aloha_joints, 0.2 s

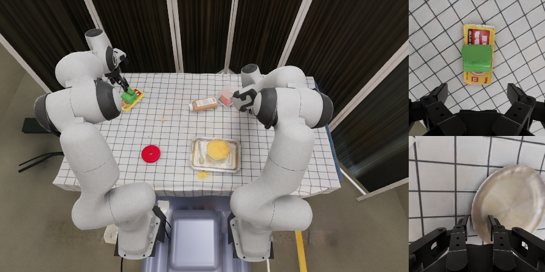R joints -11 33 9 -114 -33 142 -24, 596 -310 26, -2 -25 -97, 3 -97 25, 28. L joints 17 29 -3 -99 2 127 2, 645 416 150, -1 -1 -100, -56 -83 1, 85. Camera -155 -32 1107, 47 0 -88, 2 -100 1
[0.297, 0.503, -0.055, -1.721, 0.029, 2.219, 0.042, 1.00, -0.195, 0.582, 0.156, -1.983, -0.568, 2.474, -0.417, 0.33]

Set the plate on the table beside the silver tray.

[0.297, 0.503, -0.055, -1.721, 0.029, 2.219, 0.042, 1.00, -0.178, 0.620, 0.136, -1.956, -0.599, 2.509, -0.392, 0.33]
